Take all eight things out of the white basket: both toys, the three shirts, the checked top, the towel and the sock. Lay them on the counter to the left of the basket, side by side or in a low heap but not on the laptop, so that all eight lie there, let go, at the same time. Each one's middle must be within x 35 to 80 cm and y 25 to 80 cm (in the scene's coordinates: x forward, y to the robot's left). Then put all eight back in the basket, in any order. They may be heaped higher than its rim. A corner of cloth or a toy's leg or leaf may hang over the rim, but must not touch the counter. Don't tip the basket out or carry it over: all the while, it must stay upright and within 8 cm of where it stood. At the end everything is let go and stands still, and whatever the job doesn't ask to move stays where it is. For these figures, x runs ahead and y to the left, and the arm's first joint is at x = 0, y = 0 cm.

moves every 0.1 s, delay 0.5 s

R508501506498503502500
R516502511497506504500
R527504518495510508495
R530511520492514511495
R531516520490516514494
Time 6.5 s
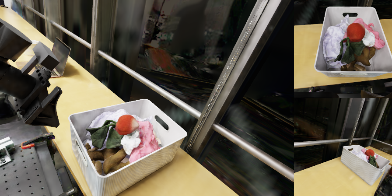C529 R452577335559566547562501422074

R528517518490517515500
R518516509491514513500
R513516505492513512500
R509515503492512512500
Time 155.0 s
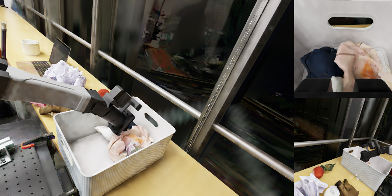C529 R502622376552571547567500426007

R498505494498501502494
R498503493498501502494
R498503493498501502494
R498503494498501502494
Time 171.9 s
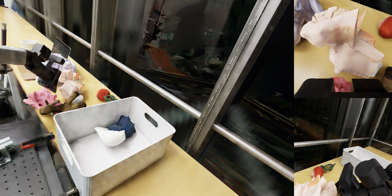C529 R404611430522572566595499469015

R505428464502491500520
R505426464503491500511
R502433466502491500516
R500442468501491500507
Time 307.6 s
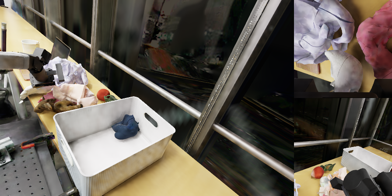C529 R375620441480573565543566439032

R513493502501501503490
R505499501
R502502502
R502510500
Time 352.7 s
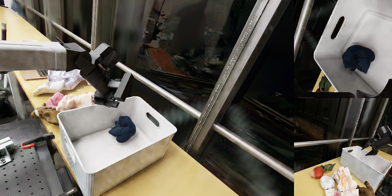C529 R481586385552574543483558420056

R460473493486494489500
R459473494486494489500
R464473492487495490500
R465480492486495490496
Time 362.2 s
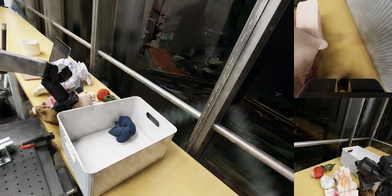C529 R435629393552585508532489406000

R495424503511496499511
R487425500511494501521
R481421500512493501511
R490428505514495498517
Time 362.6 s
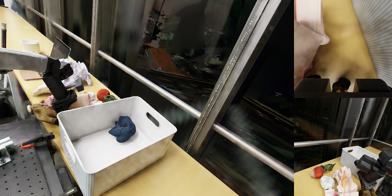C529 R430624391542591503536487408022

R492430506515495497508
R493434504514495497506
R501443505514497495500
R506450508514499493500
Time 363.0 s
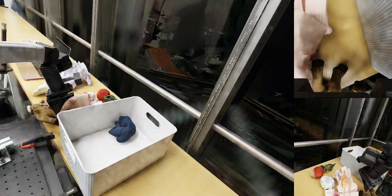C529 R425616389533594502542488410044

R512457509514501491500
R515459511515501490500
R517460513515502489500
R517460514516502489500
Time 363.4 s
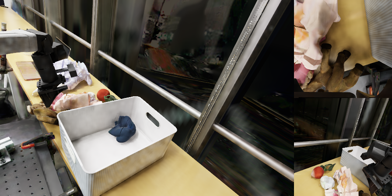C529 R416605387523597505549493413056

R517462513515502489500
R515467510513502490500
R512478507509502493500
R508491504504501496500
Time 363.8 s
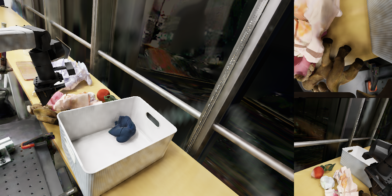C529 R415604386521598504550493414056

R504503502
R501508500
R500508499
R499508499
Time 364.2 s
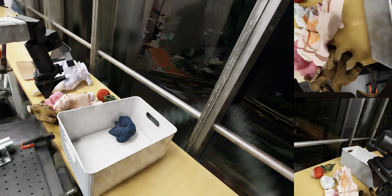C529 R418595389528595515550499413056

R499508499
R499507499
R499507499
R499507499
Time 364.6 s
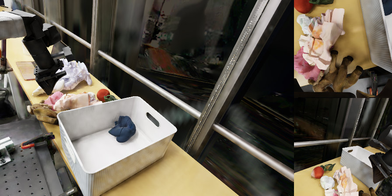C529 R419593390532593519549501413056

R499505499
R499502499
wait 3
R500500498499495500500
R501500498498490500500
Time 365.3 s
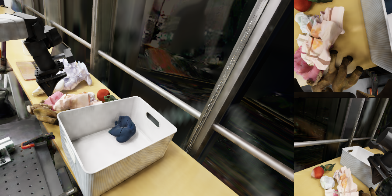C529 R419594390531593518549500413056

R502500497496484500500
R502501497496480500500
R503501497496477500500
R503500497496475499500
R504500498496473499500
R504500498496473499500
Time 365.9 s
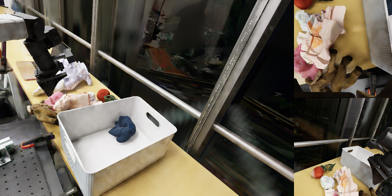C529 R419594389531594517554498416056

R504500498496472499500
R504500498497472499500
R504501499497472499500
R503500498497472498500
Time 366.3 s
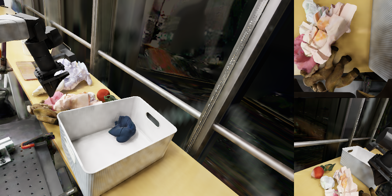C529 R420595388527595518573493432056

R504497499498472498500
R504497499499472498500
R504494499499472498500
R504493498500472498500
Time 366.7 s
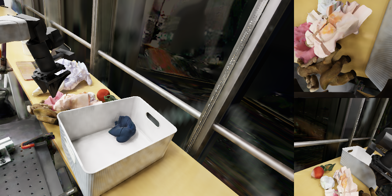C529 R421596386522596519588489454056

R504491498501472497500
R504491497501472497500
R504488498502472497500
R505485500503472497500
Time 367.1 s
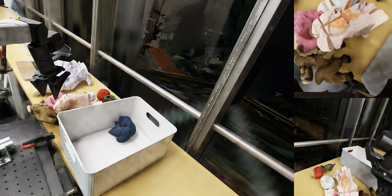C529 R422598386517597518597487480056

R505484500504472497496
R504486499503472497500
R504487499503472496500
R504488499503472496500
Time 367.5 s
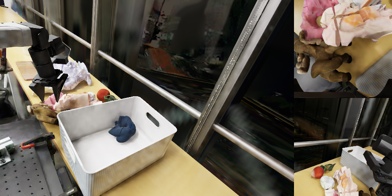C529 R423601384513598517599485508056

R504489500503472497500
R504489500504472497500
R504489500504472497500
R504490499504472496500
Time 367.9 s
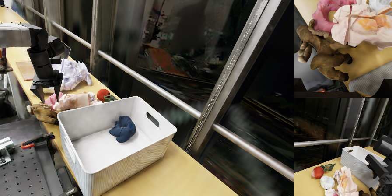C529 R424601383510598517594485531050

R504490501504472496500
R504491501504472496500
R504491502504472496500
R504493501504472496500
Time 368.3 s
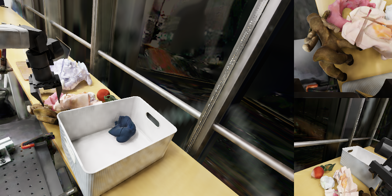C529 R425603382506599516580486558052

R504493501505472497500
R504494501505472497500
R504495502505472496500
R503496503505473496500
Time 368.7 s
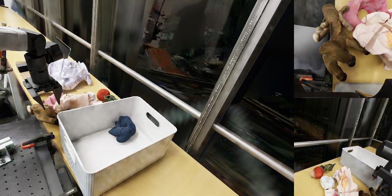C529 R426605381503599515562487578052

R502494504505479497500
R502493505506482497495
R502492505506483497495
R502494503506483497500
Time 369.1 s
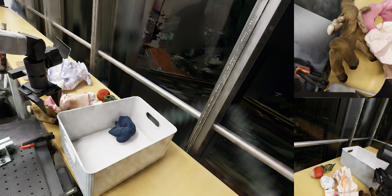C529 R427607379500599513542488590052

R502491503506487498500
R502491503506487498500
R502491503506486497500
R501491502506488498500
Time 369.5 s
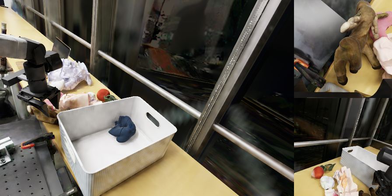C529 R427610379499599512520489597044

R501489502505492498500
R501487504506496498500
R501486504506498498500
R501486503506499499500
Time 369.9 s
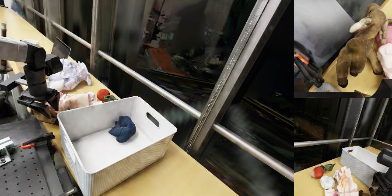C529 R427612379498599511508489599047

R500486503506500499500
R500488502505500499500
R500492501503500499500
hold
